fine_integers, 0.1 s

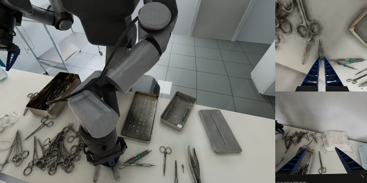R 338 -313 231, 78 21 -59, 28 -96 3, 101. L 486 200 13, 7 6 -100, -63 78 0, 13. Camera 620 328 536, -69 -18 -71, -25 97 0
33825,-31343,23120,-26842,-4038,-13668,10100,48567,20043,1281,-10143,28805,457,1281

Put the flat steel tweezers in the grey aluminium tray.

33825,-31343,23120,-26842,-4038,-13668,10100,48459,20006,1912,-10141,28813,455,0
